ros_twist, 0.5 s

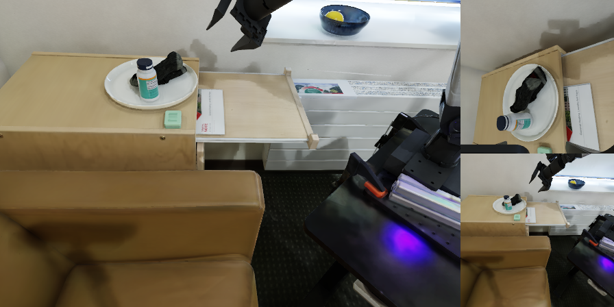R 498 182 312, 78 2 -63, -50 -59 -64, 74. Camera 18 627 598, 48 -51 -72, -68 -73 7

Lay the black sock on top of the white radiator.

twist: {linear: {x: 0.087, y: 0.065, z: -0.062}, angular: {x: 0.35, y: 0.00, z: -0.31}}
gripper: {position: 0.074}
